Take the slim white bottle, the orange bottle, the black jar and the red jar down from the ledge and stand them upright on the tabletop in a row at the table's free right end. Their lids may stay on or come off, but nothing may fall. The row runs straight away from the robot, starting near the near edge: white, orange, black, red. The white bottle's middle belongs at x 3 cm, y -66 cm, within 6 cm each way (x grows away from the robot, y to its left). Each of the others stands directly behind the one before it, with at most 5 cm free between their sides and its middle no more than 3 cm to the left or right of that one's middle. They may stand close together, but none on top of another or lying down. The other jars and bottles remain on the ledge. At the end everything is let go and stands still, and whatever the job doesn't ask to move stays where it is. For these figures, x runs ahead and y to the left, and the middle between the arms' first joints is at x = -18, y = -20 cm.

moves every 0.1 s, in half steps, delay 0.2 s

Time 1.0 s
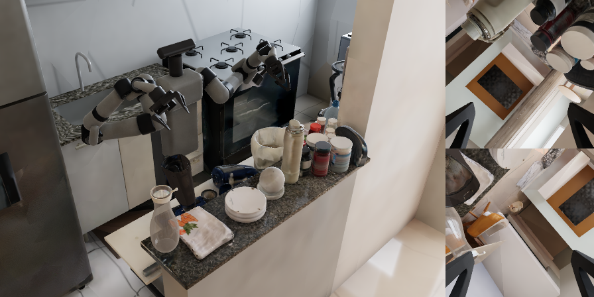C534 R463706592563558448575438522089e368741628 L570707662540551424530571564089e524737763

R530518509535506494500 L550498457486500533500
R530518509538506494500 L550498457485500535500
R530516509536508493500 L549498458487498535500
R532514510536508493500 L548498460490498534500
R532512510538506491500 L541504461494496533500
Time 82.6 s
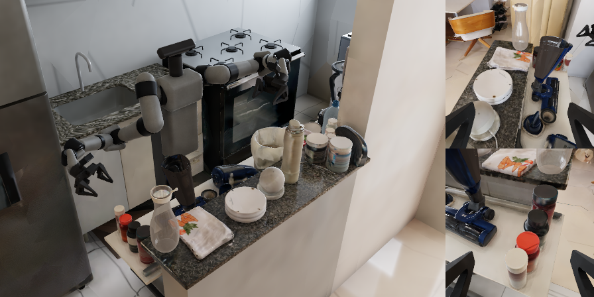C534 R390769573585534460458500409088e381775674 L539704630443535426421500561089e544716745

done
